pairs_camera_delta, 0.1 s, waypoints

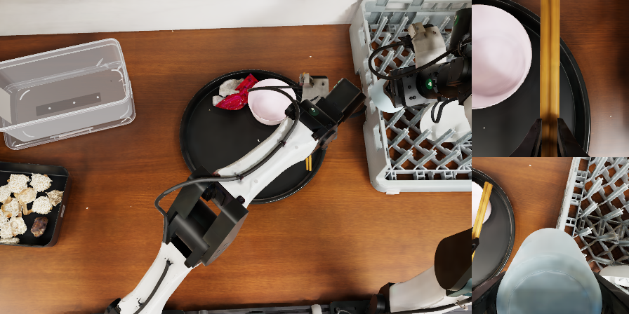R 324 -139 757, -12 -12 99, 97 -21 10, 64. L 164 -85 889, 6 -20 98, 100 0 -7, 13. Camera 893, 0 -37 -93

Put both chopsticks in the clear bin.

R: position x=+1 y=+0 z=+1 rotation rx=+0.3 ry=+0.2 rz=+0.2 grip=-5 | L: position x=-5 y=-1 z=-1 rotation rx=+0.4 ry=+0.1 rz=-0.3 grip=-5
